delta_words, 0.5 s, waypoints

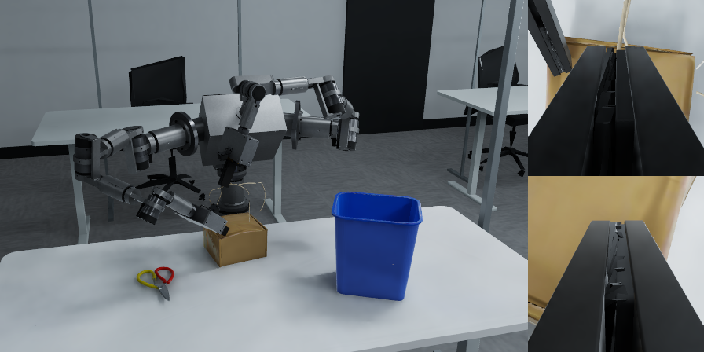R -126 750 1566, 52 64 57, 74 -1 -67, 0. L -123 614 1627, -35 92 -19, -51 -2 86, 1. Base. Camera 870, 0 34 94, 100 0 0

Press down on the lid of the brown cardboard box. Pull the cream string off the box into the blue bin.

R left 9 up 15 near 7 tipleft 1 L right 12 up 16 near 8 tipnear 1 close 1 B500500501
